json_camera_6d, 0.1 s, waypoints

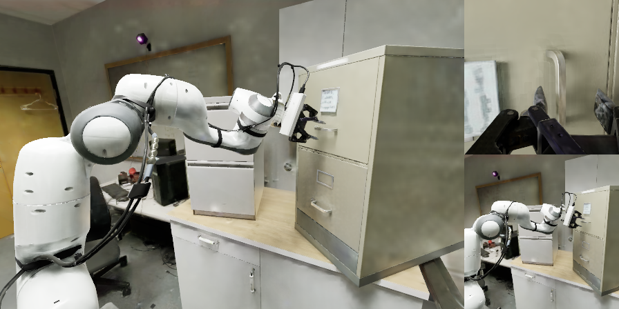R 318 -89 764, 93 27 26, -32 94 15, 56. Camera 639, -5 -97 -24
{"arm": {"position": [0.318, -0.089, 0.764], "rotation": [0.198, 0.223, -0.954, -0.316, 0.936, 0.154], "gripper": 0.056}}

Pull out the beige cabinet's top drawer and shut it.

{"arm": {"position": [0.332, -0.092, 0.769], "rotation": [0.207, 0.222, -0.953, -0.311, 0.938, 0.151], "gripper": 0.055}}
